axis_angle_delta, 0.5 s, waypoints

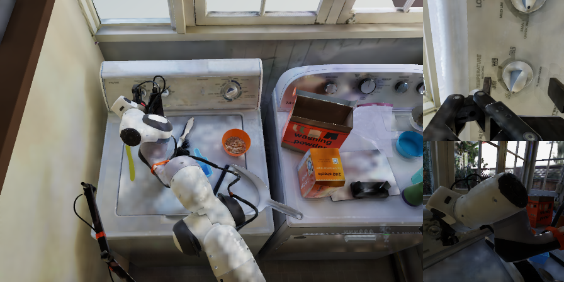R 737 640 117, 81 30 -50, -47 -16 -87, 66. Camera 16 155 1239, 46 11 -88, 24 -97 0

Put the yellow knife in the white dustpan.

position: 0.2 -0.1 -0.1; rotation: 0.65 -0.65 -0.40 0.3; gripper: 8.5
